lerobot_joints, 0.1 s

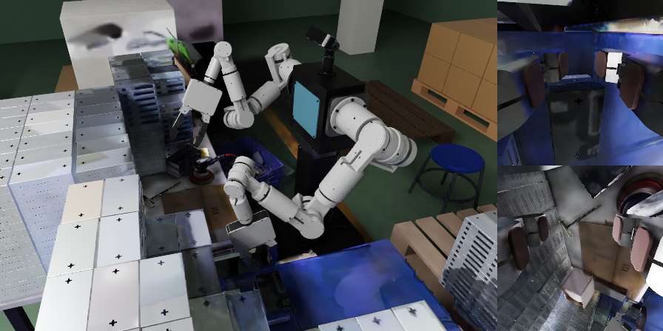R joints 158 -113 -74 -106 157 -137 -99, 551 -288 332, 50 22 -84, -86 18 -47, 101. L joints -120 -96 111 -99 -24 141 56, 387 335 80, -27 -6 -96, -96 11 26, 51. Camera 779 1245 1228, -28 -78 -56, -94 34 0
{"right_j1.pos": 158.4, "right_j2.pos": -112.9, "right_j3.pos": -73.6, "right_j4.pos": -106.0, "right_j5.pos": 156.8, "right_j6.pos": -137.4, "right_j7.pos": -98.8, "right_grip.pos": 100, "left_j1.pos": -119.8, "left_j2.pos": -95.8, "left_j3.pos": 111.4, "left_j4.pos": -99.4, "left_j5.pos": -23.6, "left_j6.pos": 140.6, "left_j7.pos": 56.4, "left_grip.pos": 50}

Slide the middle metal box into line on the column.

{"right_j1.pos": 158.4, "right_j2.pos": -112.9, "right_j3.pos": -73.6, "right_j4.pos": -106.0, "right_j5.pos": 156.8, "right_j6.pos": -137.4, "right_j7.pos": -98.8, "right_grip.pos": 100, "left_j1.pos": -126.3, "left_j2.pos": -96.7, "left_j3.pos": 105.0, "left_j4.pos": -94.2, "left_j5.pos": -28.5, "left_j6.pos": 144.2, "left_j7.pos": 56.7, "left_grip.pos": 49}
